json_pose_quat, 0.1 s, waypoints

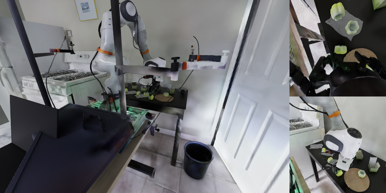R 350 -178 50, 3 22 -97, 97 -26 -3, 79. Camera -618 -512 446, 85 37 -38, 40 -92 0
{"arm": {"position": [0.350, -0.178, 0.050], "rotation": [0.081, -0.789, -0.604, -0.079], "gripper": 0.079}}

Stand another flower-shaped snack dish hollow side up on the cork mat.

{"arm": {"position": [0.341, -0.163, 0.046], "rotation": [-0.038, -0.795, -0.603, 0.051]}}
